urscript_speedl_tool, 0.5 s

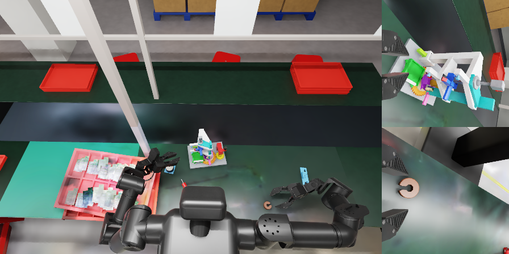R 452 1259 289, -60 78 -17, -31 -4 95, 58. L -111 1146 514, 66 54 52, 62 0 -79, 28. Camera 1319, -2 85 53, 100 2 0

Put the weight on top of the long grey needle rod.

speedl(in_tool([-0.014, -0.012, -0.003, 0.02, 0.03, 0.05]), a=5) # right
rq_move(115) # right
speedl(in_tool([0.000, 0.000, 0.000, 0.00, 0.00, 0.00]), a=5) # left
rq_move(187) # left
